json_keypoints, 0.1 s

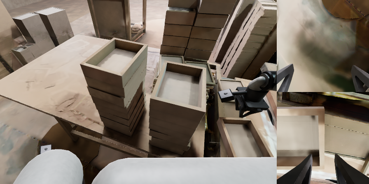R 389 -352 79, -3 -6 -100, 99 -12 -2, 33. L 219 470 -151, 15 50 -85, 37 -83 -43, 89. Base. Camera 63 61 531, 70 0 -72, 0 -100 0
{"right": {"points": [392.1, -344.3, 198.3, 362.1, -348.8, 79.2, 415.0, -355.2, 78.1]}, "left": {"points": [201.9, 409.9, -48.7, 239.5, 425.2, -174.1, 199.3, 515.4, -127.6]}, "base": [0.0, 0.0, 0.000]}

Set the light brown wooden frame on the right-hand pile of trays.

{"right": {"points": [390.1, -347.6, 171.0, 359.8, -352.3, 51.9, 412.9, -358.6, 50.7]}, "left": {"points": [201.7, 410.0, -48.8, 239.4, 425.1, -174.2, 199.3, 515.5, -127.7]}, "base": [-0.3, 0.1, 0.000]}
